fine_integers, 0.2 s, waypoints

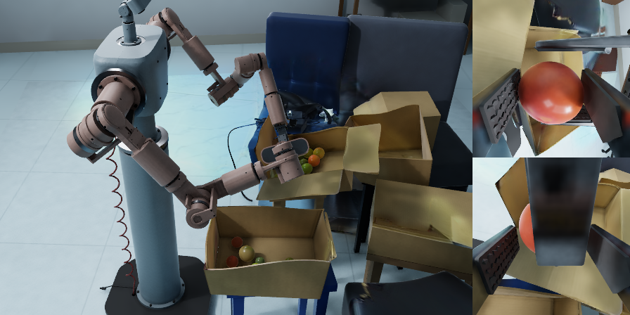R 513 -31 375, 6 80 -59, 95 15 29, 65. L 513 -19 386, 32 -58 -75, -7 -80 59, 53. Camera 488 -1562 1400, -8 82 -56, 100 10 0
51333,-3070,37464,-14525,-19632,-10429,6466,51292,-1938,38608,24666,535,4405,5274

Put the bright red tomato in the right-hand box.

51029,-2464,38283,-14453,-19706,-10525,4837,51383,-1910,38655,24697,475,4480,4909
